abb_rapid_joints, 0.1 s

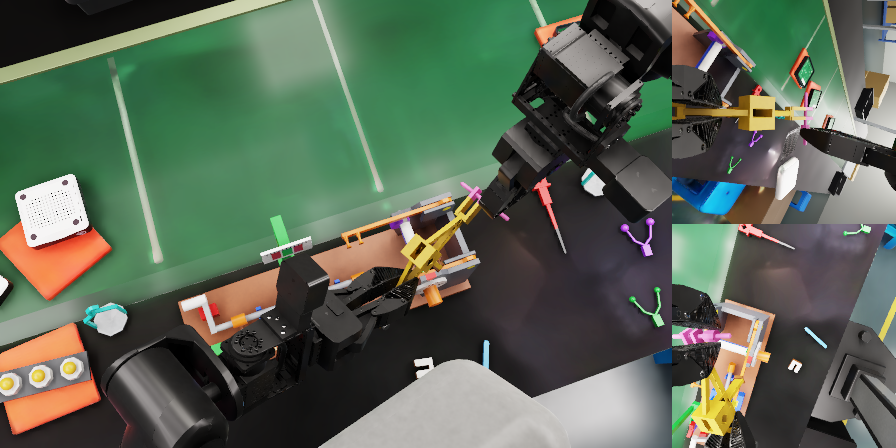R joints -105 -61 102 -96 -4 -75 78, 346 -238 315, -13 17 -98, -32 93 20, 11. L joints -11 26 -27 -139 56 68 -2, 305 -111 262, 23 -87 -43, -87 -38 31, 8. Camera 153 38 1142, 28 -9 -96, -32 -95 0
T_ROB_R: MoveAbsJ [-104.8,-60.9,102.2,-96.2,-4.4,-75.3,78.1], vmax, fine, tool0;
T_ROB_R: g_MoveTo 11.4;
T_ROB_L: MoveAbsJ [-11.2,25.9,-27.5,-139.4,55.9,68.5,-1.7], vmax, fine, tool0;
T_ROB_L: g_MoveTo 7.9;

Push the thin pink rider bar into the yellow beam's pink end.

T_ROB_R: MoveAbsJ [-104.4,-60.4,101.8,-95.4,-3.8,-75.6,77.6], vmax, fine, tool0;
T_ROB_R: g_MoveTo 0.0;
T_ROB_L: g_MoveTo 0.0;
